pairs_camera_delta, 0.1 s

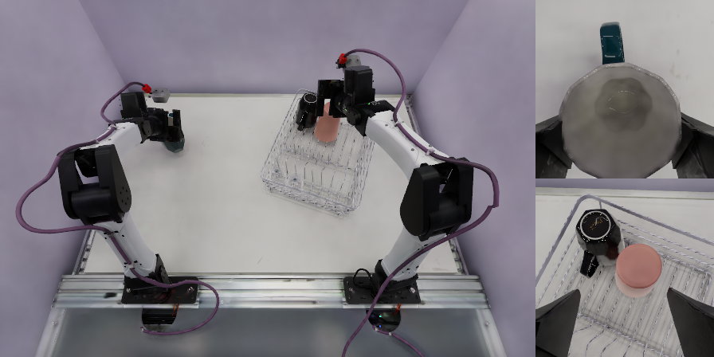R 201 -225 864, -10 -47 88, 99 -4 9, 88. L -332 -152 953, 14 -27 95, 99 10 -12, 80. Camera 855, 0 -49 -87

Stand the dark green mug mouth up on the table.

R: position x=+11 y=+10 z=+13 rotation rx=-3.4 ry=+3.3 rz=-1.3 grip=+1 | L: position x=-9 y=-4 z=+8 rotation rx=+2.2 ry=-2.0 rz=+1.6 grip=-41
